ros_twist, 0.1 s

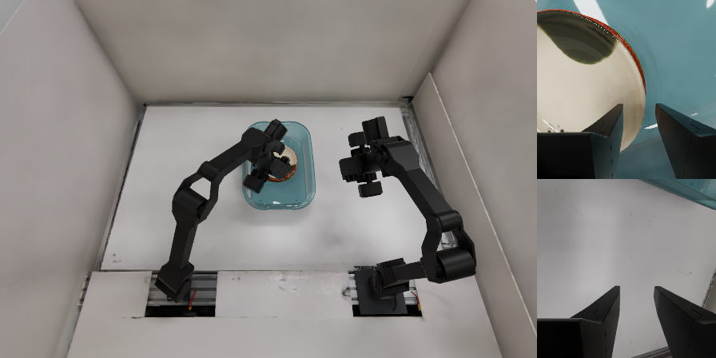R 333 -238 175, 42 8 -91, 89 17 42, 27. L 376 42 70, 17 -10 -98, -85 49 -19, 26. Camera -143 38 948, 49 0 -87, -1 -100 0

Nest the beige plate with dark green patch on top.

right_twist: {linear: {x: 0.000, y: 0.000, z: 0.000}, angular: {x: 0.00, y: 0.00, z: 0.00}}
right_gripper: {position: 0.027}
left_twist: {linear: {x: -0.004, y: 0.004, z: 0.189}, angular: {x: -0.01, y: -0.03, z: 0.00}}
left_gripper: {position: 0.027}
